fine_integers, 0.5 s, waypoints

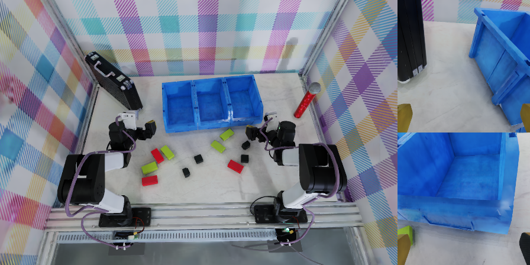R 372 -259 76, 83 36 -41, 32 -93 -18, 94. L 387 257 106, 89 -28 -36, -23 -96 18, 94. Camera -156 3 957, 49 1 -87, -2 -100 -2
37245,-25892,7636,-23834,-2572,-14757,9400,38723,25726,10625,23811,-1279,15758,9400

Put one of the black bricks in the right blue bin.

34362,-24677,8107,-25400,-1187,-11306,5326,33403,19887,10392,24541,-7266,13122,4127
